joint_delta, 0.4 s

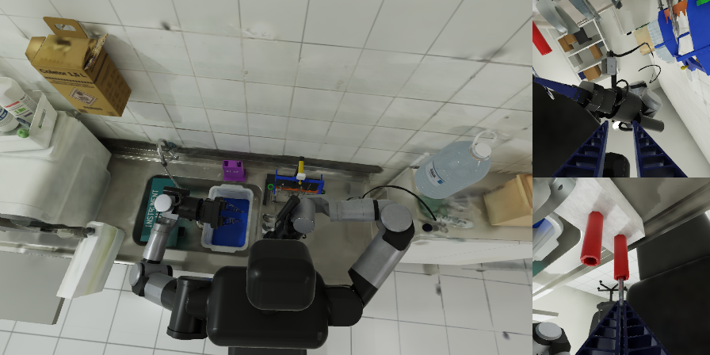R joints -103 -63 85 -130 -131 52 25, 130 2 274, -42 38 -82, -67 -74 0, 6. L joints -16 48 -1 -99 139 85 13, 282 106 345, -12 -99 -1, 91 -12 40, 29. Camera 53 12 1326, 37 0 -93, 2 -100 1

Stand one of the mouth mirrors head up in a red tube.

R510508511503514492496494 L500500500500500500500501
